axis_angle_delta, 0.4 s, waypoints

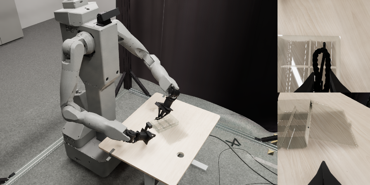R 577 -123 50, 41 82 -40, 89 -45 0, 0. L 526 55 78, -22 -48 -85, -91 41 0, 22. Camera 1215 -1293 1323, -45 69 -56, 84 55 0

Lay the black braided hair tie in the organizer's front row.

right position: 0.0 0.0 0.0
left position: 0.6 0.3 0.3; rotation: -0.31 -0.73 -0.61 0.5; gripper: 0.0
